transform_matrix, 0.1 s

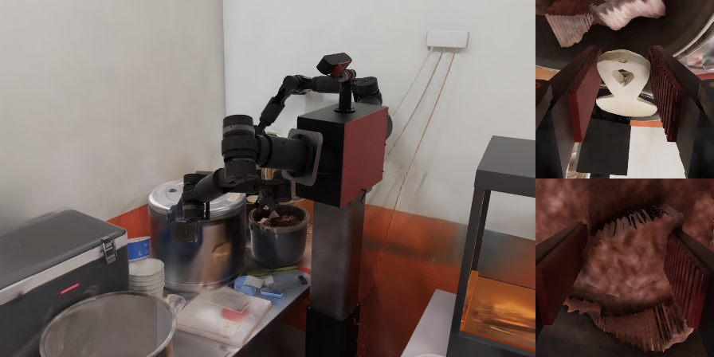R 544 -297 103, -1 0 -100, -86 -51 1, 46. L 340 -116 231, 56 -48 -67, 56 82 -12, 31. Camera -763 1386 1045, 55 -76 -34, -81 -59 0
right matrix: 0.513 -0.858 -0.007 0.544 -0.858 -0.513 0.002 -0.297 -0.006 0.005 -1.000 0.103; gripper: 0.046
left matrix: -0.611 0.556 0.563 0.340 0.305 0.822 -0.482 -0.116 -0.731 -0.123 -0.671 0.231; gripper: 0.031

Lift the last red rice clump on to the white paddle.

right matrix: 0.512 -0.859 -0.009 0.544 -0.859 -0.511 -0.008 -0.298 0.003 0.012 -1.000 0.105; gripper: 0.048
left matrix: -0.612 0.557 0.562 0.338 0.304 0.821 -0.484 -0.117 -0.730 -0.125 -0.671 0.232; gripper: 0.000
